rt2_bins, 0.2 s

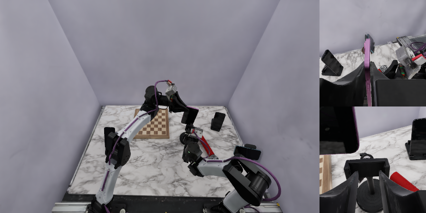R 378 -171 193, 95 -30 6, -29 -95 -9, 33. L 396 -121 375, -28 -96 9, -96 28 -2, 8. Camera -87 21 884, 70 0 -71, 0 -100 -1

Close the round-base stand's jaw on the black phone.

0 128 128 128 128 128 128 157 128 128 128 128 128 128 255
